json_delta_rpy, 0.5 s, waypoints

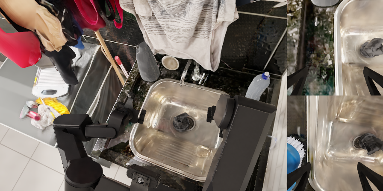R 446 -169 52, -7 3 -100, -16 99 4, 84. L 375 228 66, 59 -1 -80, -2 -100 0, 99. Camera 90 -139 1029, 34 33 -88, 37 -91 -19

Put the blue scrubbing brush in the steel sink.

{"right": {"position": {"x": 42.5, "y": -106.5, "z": 48.1}, "rotation": {"roll": -0.5, "pitch": -12.3, "yaw": -22.4}, "grip": 0.85}}
